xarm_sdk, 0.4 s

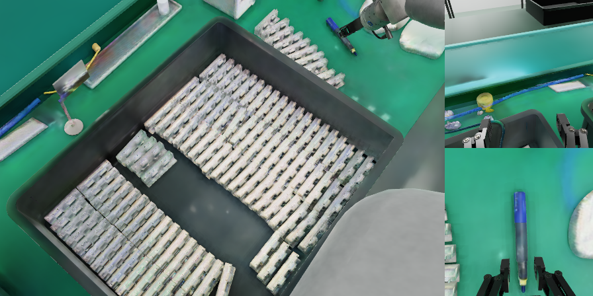R 350 -738 63, 36 -33 -87, -42 -89 17, 28. L 470 327 352, 93 -27 -24, -27 -96 1, 72. Camera 139 58 907, 27 -35 -90, -79 -62 0
right.set_servo_cartesian([350.2, -738.3, 62.8, 168.9, -27.4, -19.8])
right.set_gripper_position(323)
left.set_servo_cartesian([470.3, 326.8, 351.5, 176.5, -76.3, -12.5])
left.set_gripper_position(850)

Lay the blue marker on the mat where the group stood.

right.set_servo_cartesian([355.0, -748.3, 38.8, 170.2, -27.6, -19.9])
right.set_gripper_position(317)
